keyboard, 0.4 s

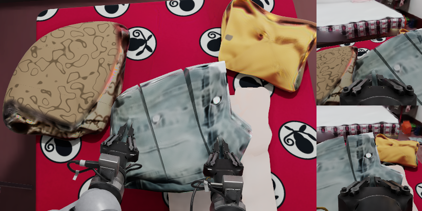R 153 1181 342, 2 53 85, 100 0 -3, 10. L -74 1182 383, 17 54 83, 98 -1 -20, 10. Camera 1356, 0 94 35, 100 0 0

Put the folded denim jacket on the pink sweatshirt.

R> d33 f3 s33 e5 x10 L> d37 f3 s15 e5 x10
